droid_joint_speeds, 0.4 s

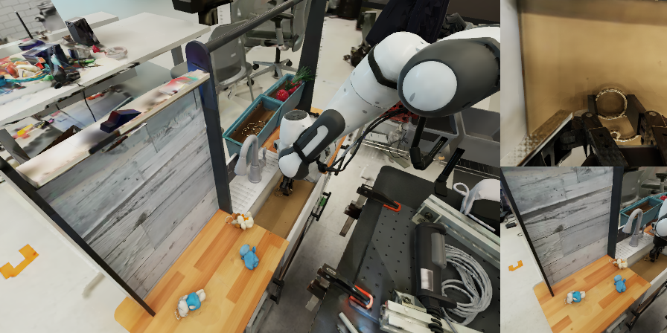R joints -18 80 0 -77 -5 155 -23, 602 -190 31, -4 -2 -100, -18 98 -1, 34. Camera 346 403 800, 42 -56 -71, -80 -60 0

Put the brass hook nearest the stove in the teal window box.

[-0.07, -0.59, 0.04, -0.61, -0.02, 0.07, -0.05, 1.00]
